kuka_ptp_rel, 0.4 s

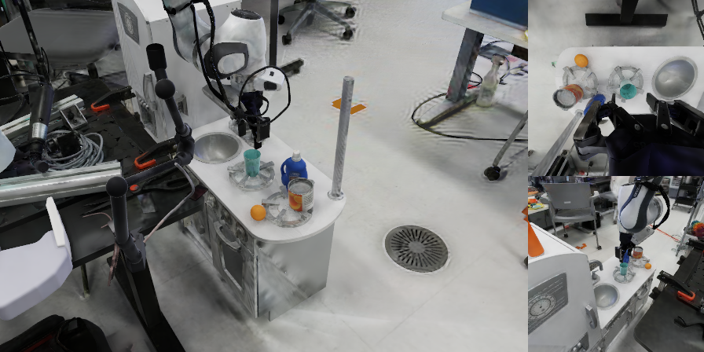R joints -2 59 0 -101 -4 161 -1, 605 -3 133, -1 0 -100, -7 100 0, 70. Camera 85 -890 865, 41 65 -64, 84 -54 0

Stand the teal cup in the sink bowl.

PTP_REL {A1 0.05, A2 0.05, A3 -0.04, A4 0.05, A5 0.10, A6 0.00, A7 -0.05}
GRIP(70.2)
